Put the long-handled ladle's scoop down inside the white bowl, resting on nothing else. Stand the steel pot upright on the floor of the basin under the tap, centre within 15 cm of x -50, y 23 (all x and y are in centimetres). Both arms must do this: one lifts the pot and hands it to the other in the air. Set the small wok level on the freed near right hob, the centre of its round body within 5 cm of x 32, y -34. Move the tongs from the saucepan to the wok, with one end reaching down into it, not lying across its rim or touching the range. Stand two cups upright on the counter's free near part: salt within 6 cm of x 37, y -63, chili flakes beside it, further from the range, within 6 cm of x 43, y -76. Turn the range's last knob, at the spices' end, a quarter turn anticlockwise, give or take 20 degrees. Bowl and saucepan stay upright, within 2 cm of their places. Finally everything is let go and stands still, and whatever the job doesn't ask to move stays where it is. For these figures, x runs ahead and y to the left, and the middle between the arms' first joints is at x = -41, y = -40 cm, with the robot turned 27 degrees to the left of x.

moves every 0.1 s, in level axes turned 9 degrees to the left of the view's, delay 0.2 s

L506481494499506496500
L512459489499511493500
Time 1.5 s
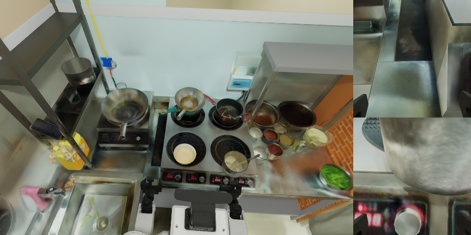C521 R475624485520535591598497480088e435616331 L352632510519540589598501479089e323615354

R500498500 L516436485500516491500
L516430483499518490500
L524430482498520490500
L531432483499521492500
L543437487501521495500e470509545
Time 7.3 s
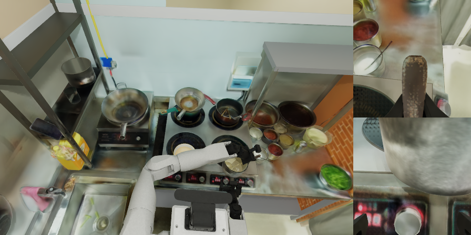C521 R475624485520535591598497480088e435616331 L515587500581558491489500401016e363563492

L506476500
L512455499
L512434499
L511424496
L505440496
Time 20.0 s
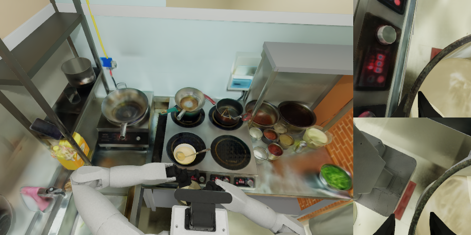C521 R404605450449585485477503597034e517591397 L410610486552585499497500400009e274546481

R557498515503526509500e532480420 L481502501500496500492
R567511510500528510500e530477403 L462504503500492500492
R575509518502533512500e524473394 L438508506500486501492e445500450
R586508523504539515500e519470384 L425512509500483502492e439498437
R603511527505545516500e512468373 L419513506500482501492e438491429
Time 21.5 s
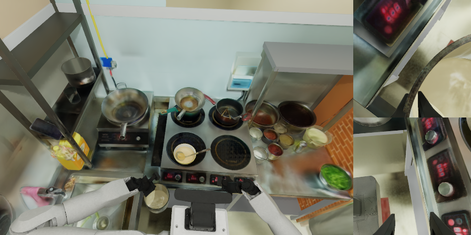C521 R443596469437569534541492591034e521586355 L351617491549584522543499410009e235532431

R700532515501568505500e466494418 L424511497500482503492e490461452
R705534512500568503500e467498433 L421513496500481503492e493461456
R706536510499568502500e470503451 L421516494499479502492
R697537508497564501500e475510471 L422519493499478502492
R667537507495555501500e481517498 L425518493500478502492
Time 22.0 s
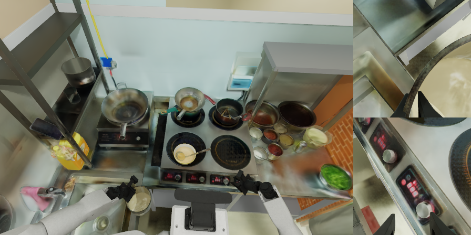C521 R479599478456565562577492563034e514588340 L318622490540584536567500426009e230516410

R604530509495536502500 L427517492500478501492
R555512526499523504500 L427518490500478501492e503473490
R561504533500526503500 L426519489500477502492e504474498
R572509536498530503500e512509554 L421522486499475502492e504476502
R575513542498533504500e521500560 L412528479497472502492e503481503
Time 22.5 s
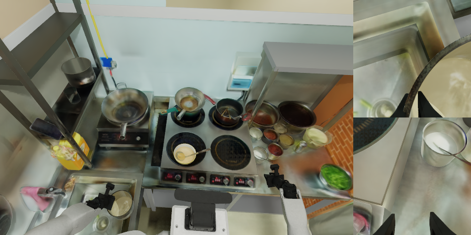C521 R540612483507569572600493497034e507595342 L286629488525584548589500454009e230505398

R571515548497533505500e522497571 L412526480498474503492
R577509553496536504500e517499585 L423520484499478503492
R581510559496539505500e508501602 L450512492500485501492
R585513565495543506500e500501622 L469507497500490501492e501495513
R587517570495546508500e495495636 L485503501501495501492e502493516
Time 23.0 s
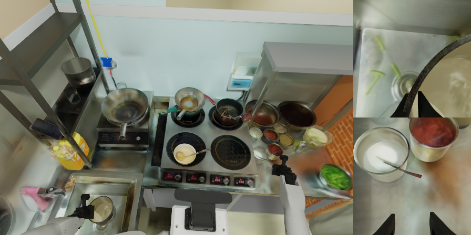C521 R564618497530571564592497460034e511598362 L250640479503585552600501494009e231499399

R592518575494549508500e492485651 L492504498e502493516
R584519574494547509500e492477649 L494507490
R579517572494546509500e492469648 L495506491
R566512564495540508500e493469631 L496501497
R553508555495534507500e494470613 L497499501
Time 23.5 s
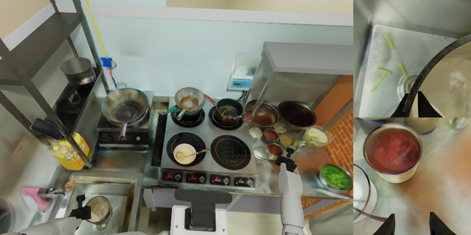C521 R582621507544573552578498437034e512599382 L246641480500585553600500500009e231498403

R541505547496528506500e495472596 L497499501
R530502539496522505500e495475578 L496499501
R520500531497517504500e496479561 L497499500
R512498523498511504500e497484543 L498499500
R505497516500506503500e498490526
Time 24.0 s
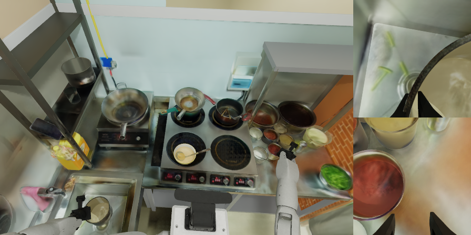C521 R595624517553576538560498420034e511595403 L246641479500585553600500500009e231498403

R500497508
R498499503
R498505499
R499505499
R499503500
